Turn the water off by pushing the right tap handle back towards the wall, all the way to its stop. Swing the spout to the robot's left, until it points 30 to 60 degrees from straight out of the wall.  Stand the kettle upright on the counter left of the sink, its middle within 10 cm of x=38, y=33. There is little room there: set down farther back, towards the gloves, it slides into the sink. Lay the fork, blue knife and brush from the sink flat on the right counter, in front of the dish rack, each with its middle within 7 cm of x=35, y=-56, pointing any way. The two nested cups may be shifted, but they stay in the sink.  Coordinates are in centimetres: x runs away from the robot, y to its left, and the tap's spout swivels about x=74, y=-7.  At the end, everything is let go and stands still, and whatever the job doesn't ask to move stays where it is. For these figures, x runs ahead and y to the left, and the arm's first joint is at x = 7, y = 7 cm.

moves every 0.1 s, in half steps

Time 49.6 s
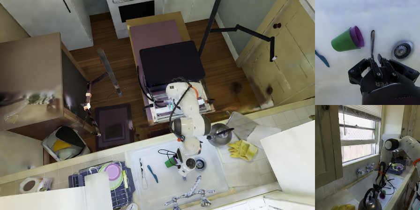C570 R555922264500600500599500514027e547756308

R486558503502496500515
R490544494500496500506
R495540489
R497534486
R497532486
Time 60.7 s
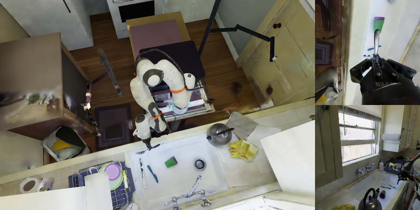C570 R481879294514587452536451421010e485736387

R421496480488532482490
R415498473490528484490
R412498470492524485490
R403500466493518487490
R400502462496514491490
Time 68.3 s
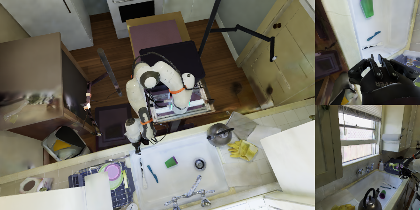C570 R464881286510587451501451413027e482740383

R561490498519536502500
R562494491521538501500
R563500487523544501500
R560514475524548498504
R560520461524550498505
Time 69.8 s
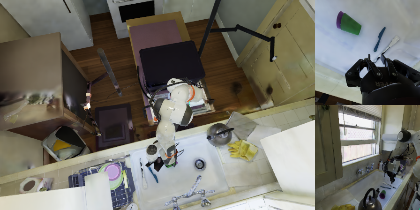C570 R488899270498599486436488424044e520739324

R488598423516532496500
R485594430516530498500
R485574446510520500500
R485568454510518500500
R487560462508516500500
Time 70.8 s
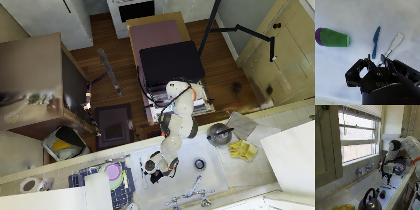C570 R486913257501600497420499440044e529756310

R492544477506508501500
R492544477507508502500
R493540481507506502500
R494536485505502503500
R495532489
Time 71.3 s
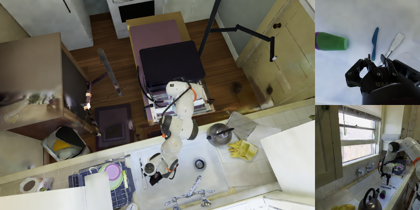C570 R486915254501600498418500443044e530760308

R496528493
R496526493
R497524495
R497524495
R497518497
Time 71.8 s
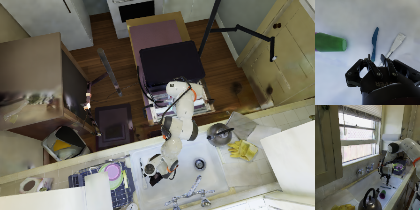C570 R486918254501600499418500443044e531762307

R498510499
hold
R498496500
R498494500
R500494502
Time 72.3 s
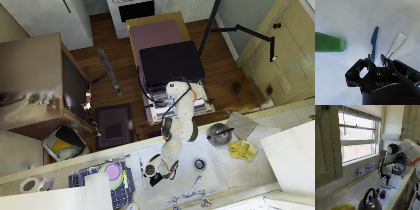C570 R485919253500600500418500443044e531764307

R502496501
R503496503
R502496501
R502496501
R502496501
R502496501
R502510501
R500524500
R500540498
R500554498
R499560494
R496558491
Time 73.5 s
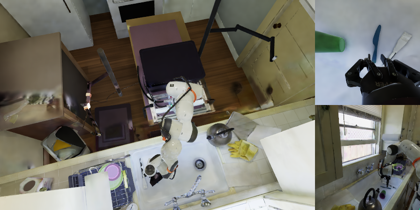C570 R486923255500600501418501443044e530766306

R493552487
R492546485
R494538485
R494536485
R494536485
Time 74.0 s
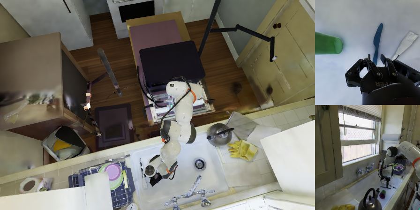C570 R486928255501600502418502442044e529771305

R495534487
R495530487
R495528487
R495522487495502503493
R495520489495502503493
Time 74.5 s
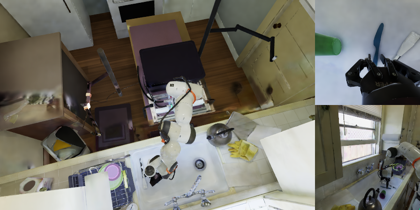C570 R486930254501600502418502442040e529773304

R495518489495502503489
R495516489495502503494
R496516491496502501487
R497512495498502500491
R497506497498502500471
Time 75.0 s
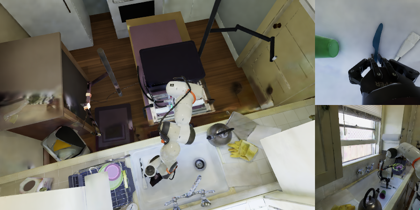C570 R485932253500600501418500443021e528775304

R497500497498502500477
R500498498500500498480
R502498500500500498484
R502500501500500498484
R502500501500498500484
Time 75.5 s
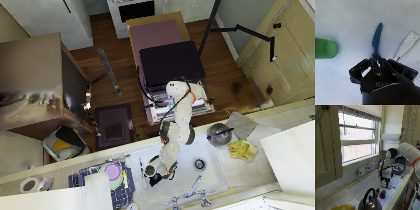C570 R484932253500600500417500444016e528775304

R503500503
R503500503
R503500503
R503500503
hold
hold
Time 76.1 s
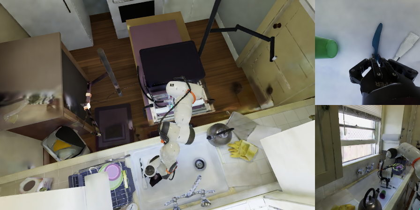C570 R485932253500600500418500443016e528775304

hold
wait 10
R503484503
R501470504
R501444504
R500418502
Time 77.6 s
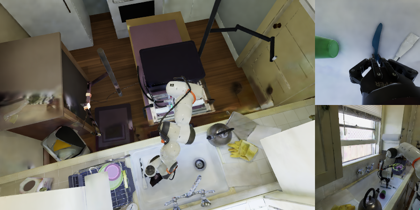C570 R485931253500600499418499443016e529773304

R499394502
R499378504
R500386510
R504400516505502497490
R503430520505502497490
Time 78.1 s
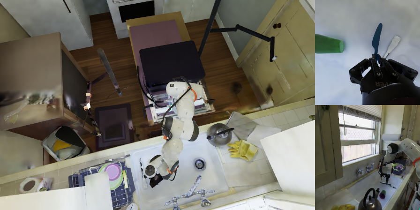C570 R485916251499600498418498442016e532762307

R503454520505502497490
R500472518505502497490
R498480517506500499490
R497482513
R496480509
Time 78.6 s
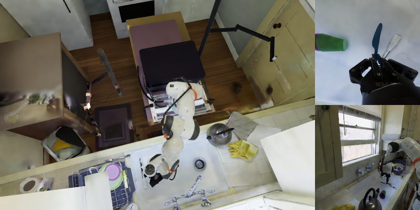C570 R485913252500600499418499443016e532759308

R498480507
R499484504
R501490504
R500496502
hold
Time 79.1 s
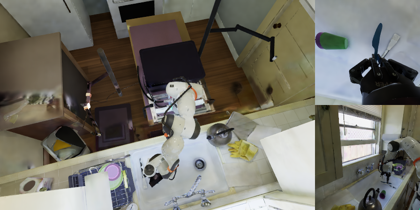C570 R485911253500600500418500442016e533757309

R500504500
R500504498
R498504499
R498504499
R498504499
R498504499
R498504499
R498504499
R496494499498496500490
R492484502496490501490
R487464507492480502490
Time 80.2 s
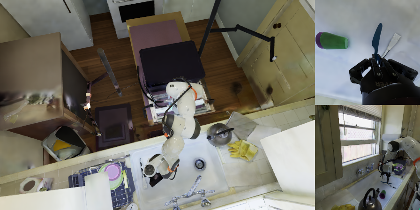C570 R485910253500600500419500441016e533756310

R484444512490472502490
R482420519486462503490
R483402523483456504490
R485394530480450503490
R487392538480446503490
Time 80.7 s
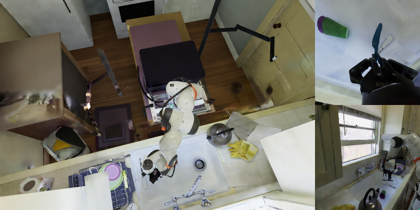C570 R479899256497600492435492425016e529747316

R483396549480444503490
R480402554479444505490
R476412563479444505490
R473420568479444507490
R469430575479444507490
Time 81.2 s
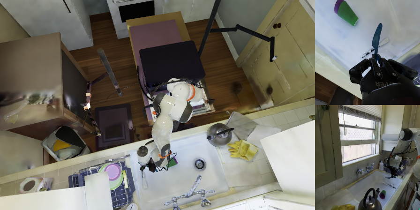C570 R474885265500598481464482409016e518733331

R466438580479446507490
R462448583480448509490
R459454586480448509490
R470466565483462508490
R468470561484462510490
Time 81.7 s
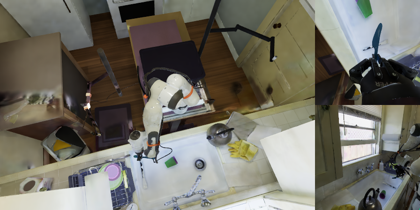C570 R466878280504595470493471405016e508727349

R467472559483456508490
R454472556481452509490
R439474554481452507490
R422478535485466506490
R410484511489480505490
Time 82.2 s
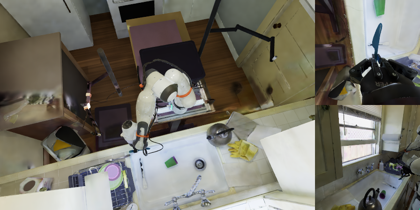C570 R456876292509593465517464408016e502726359

R403488491491488504490
R424496481494492501490
R420506474496494501490
R410512470
R399516465
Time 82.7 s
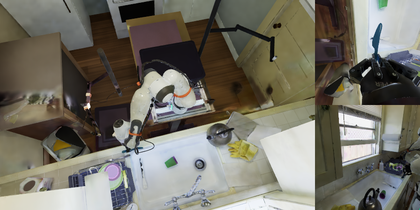C570 R442874291509593463522462410016e498729360

R416514467
R411516466
R407516465
R396516461
R416514467
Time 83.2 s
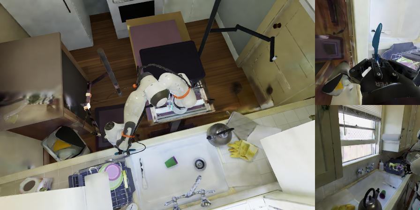C570 R429876288509593463522462410016e492735357

R414516467
R416516467
R418514468
R425520471
R434524473
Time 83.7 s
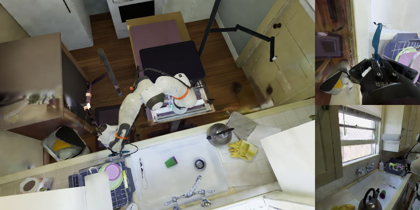C570 R416878285509592463522462410016e487742355

R447524478
R458526479
R467526481
R472524484
R476518485
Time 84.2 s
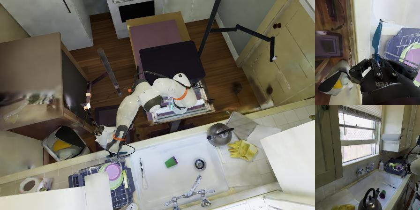C570 R411882283510592463522462410016e483747353

R478518487
R481518488
R481520490
R481520490
R481516490
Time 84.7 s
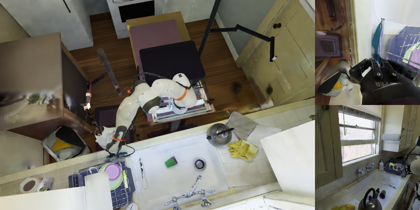C570 R411885283510592463521462410016e482750353

R481510490
R483506490
R483502490
R486502493499500502514
R490502494498500500512
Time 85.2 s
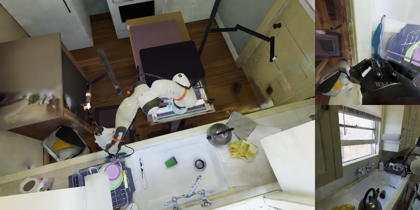C570 R409886282509592463521461410020e481751352

R496502499498500500512
hold
hold
hold
hold
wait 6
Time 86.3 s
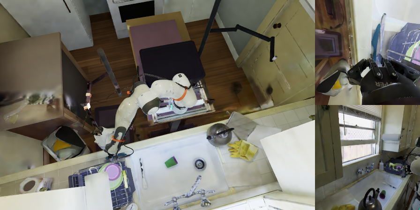C570 R408886282509592462522461410028e481752352

hold
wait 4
R504486501
R505470503
R514454505
R524436506
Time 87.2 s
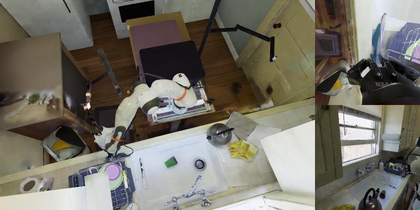C570 R408885282509592462521461411028e481751353

R554438510
R581448513
R579462514
R587472518
R590476522
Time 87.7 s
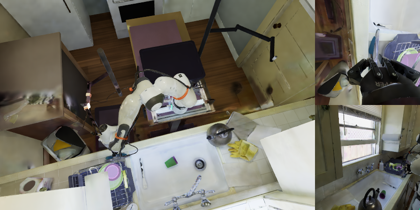C570 R419880284511592461521460411028e486743355

R598478524
R575478521
R577476520
R580474518
R591476519
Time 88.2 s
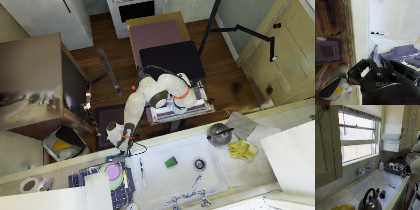C570 R434880287511592461521460411028e491736356

R574476515
R576476508506494507500
R581476501509486510500
R573478497509484510500
R579480485512474514500
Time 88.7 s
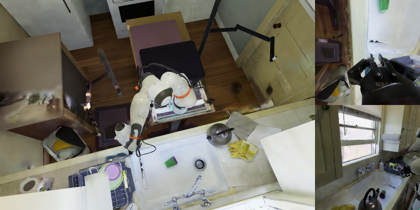C570 R448880288512592464526462411028e496732356

R581482476514466517500
R561482479514470517500
R562484477517468519505
R564484474517468519505
R549484480514474517500
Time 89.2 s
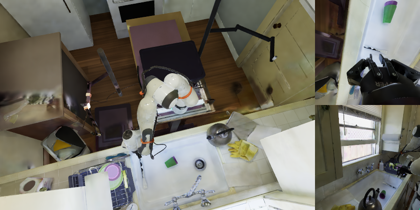C570 R463881282513596475549471417033e503729350

R555484472514472517500
R561484471517468519500
R546484477514474515500
R548486470514472517500
R550490467517466519500
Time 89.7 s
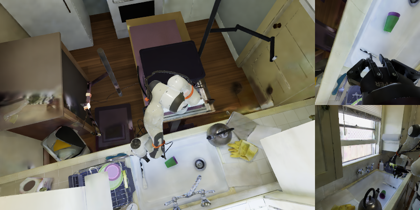C570 R475882277510598485567482428033e511728343

R549500464519460520506
R549506457519458520506
R540516453519456518506
R525526449517456519500
R505542445512454518500
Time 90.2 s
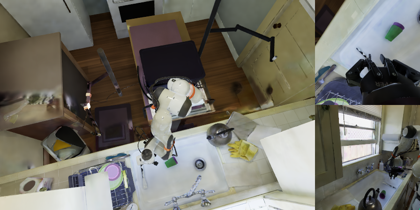C570 R485885272502600498587497450040e518730335

R492554442509452519500
R477566440506450517511
R466574436502448518511
R453580435500448518508
R445584435500450518500
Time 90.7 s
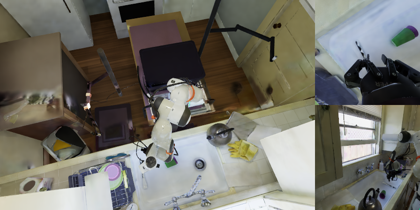C570 R483897266495600502598505479052e517740325

R451568442499460515500
R451564442497462515500
R451558442497462515500
R453552443497464515500
R464536451497474511500
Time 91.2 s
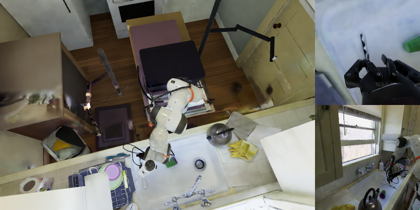C570 R477909261490599501599510500052e514752318

R468532454497478511500
R471526456497480511500
R471522458497480511500
R474520459496482509500
R478516460496484509500
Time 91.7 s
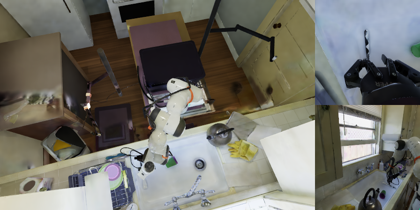C570 R473915258487599500599513510052e512758315

R478514462496484509500
R479512464496486509500
R479512464496486509500
R479512466496486509500
R484506467496488507500
